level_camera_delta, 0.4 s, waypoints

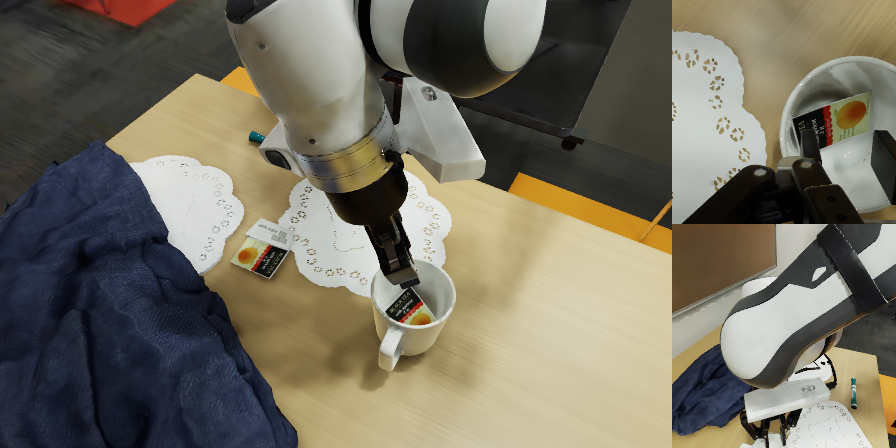R 71 496 364, 35 94 -1, 16 -7 -99, 34. Camera 615, -1 76 65, 100 1 0

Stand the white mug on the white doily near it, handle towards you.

R507516533495517507498
